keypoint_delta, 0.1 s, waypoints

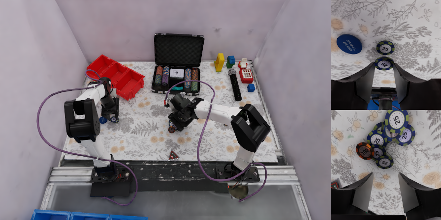R 70 889 433, -25 94 24, 69 0 72, 49. L -309 889 485, -1 100 6, 100 1 9, 38. Camera 935, -2 86 51, 100 2 0

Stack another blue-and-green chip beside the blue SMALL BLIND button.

R498502502500501490501500502 L501507504489501499511501501
